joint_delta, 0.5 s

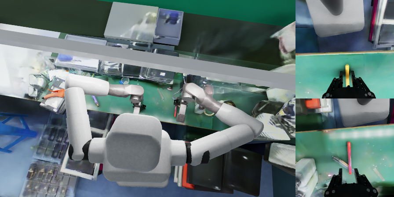R joints 74 69 -91 -120 -18 -26 79, 301 -243 83, 1 0 -100, 21 98 0, 32. L joints -92 16 121 -101 8 -13 -59, 285 25 12, -7 1 -100, 13 99 0, 21. Camera -1 -39 1139, 31 1 -95, 3 -100 0

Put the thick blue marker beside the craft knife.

R500500500500500500500499 L463542490460475500480501
